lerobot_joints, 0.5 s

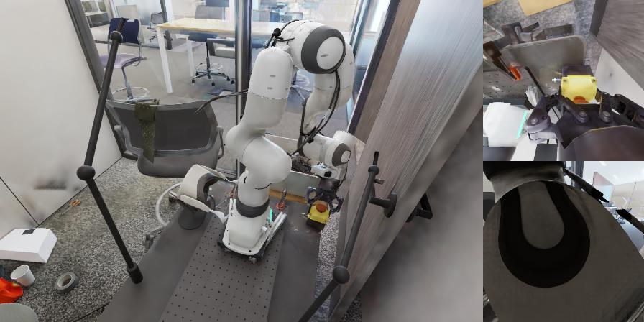R joints -32 9 -19 -159 -27 144 157, 127 -246 153, -44 8 -89, -9 -100 -5, 73. Camera -595 -167 926, 75 27 -61, 35 -94 1
{"j1.pos": -32.4, "j2.pos": 8.7, "j3.pos": -19.4, "j4.pos": -159.2, "j5.pos": -26.6, "j6.pos": 144.0, "j7.pos": 156.6, "grip.pos": 83}

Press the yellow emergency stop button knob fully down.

{"j1.pos": -32.3, "j2.pos": 8.4, "j3.pos": -19.3, "j4.pos": -159.0, "j5.pos": -26.6, "j6.pos": 143.4, "j7.pos": 156.6, "grip.pos": 100}
